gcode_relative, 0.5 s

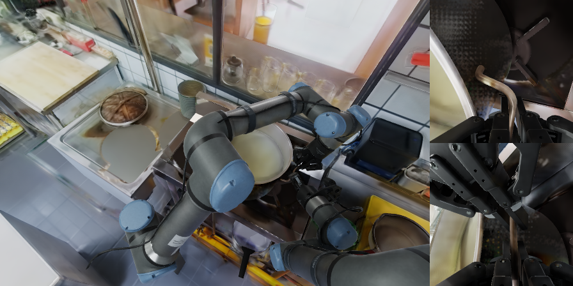R 440 -85 193, 64 62 -45, -1 -58 -81, 9. L 479 -90 193, -32 31 -89, 2 -94 -34, 9. Camera -88 -62 1006, 50 31 -81, 53 -85 0

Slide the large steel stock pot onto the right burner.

T1 G91 G1 X0.9 Y-7.0 Z0.0 A0.0 B0.0 C0.0 S0.0
T2 G91 G1 X0.5 Y-6.5 Z0.1 A0.0 B0.0 C0.0 S0.0
